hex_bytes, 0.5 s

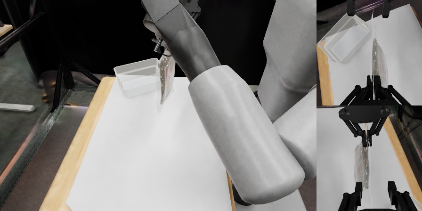R 67 286 727, -46 67 -58, -88 -28 38, 40. L 29 328 638, 6 68 73, 90 28 -34, 2. Camera 680, 0 66 75, 100 0 0

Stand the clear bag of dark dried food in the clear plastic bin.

8407A781483D8047B978A7FB7FB8048027FF800FFF
